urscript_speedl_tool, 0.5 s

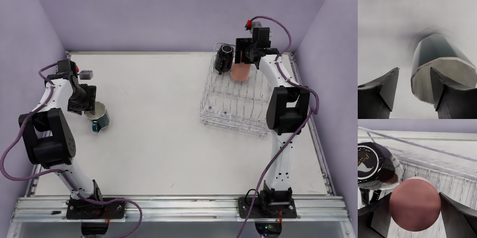R 293 833 777, -4 63 77, 100 1 4, 67. L -363 872 523, -1 95 31, 100 1 1, 49. Camera 968, 0 87 49, 100 -1 0

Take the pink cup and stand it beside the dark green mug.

speedl(in_tool([0.012, 0.000, -0.019, 0.00, 0.00, 0.00]), a=5) # right
rq_move(179) # right
speedl(in_tool([0.024, 0.001, -0.074, -0.01, 0.00, -0.01]), a=5) # left
rq_move(110) # left
